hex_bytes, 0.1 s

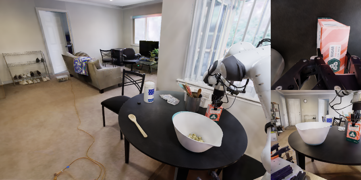R 640 556 902, 0 100 0, -14 0 -99, 38. Camera 706, 0 41 91, 100 -1 0

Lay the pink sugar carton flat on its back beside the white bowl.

81481B7967D57D884CFE5
